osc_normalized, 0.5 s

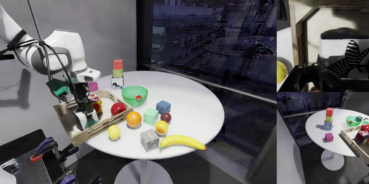R 360 50 68, 0 0 -100, 4 100 0, 72. Camera 178 -490 459, 60 64 -48, 72 -69 -1

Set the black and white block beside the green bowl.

[0.401, -0.015, 0.468, 0.005, -0.005, 0.146, 0.26]
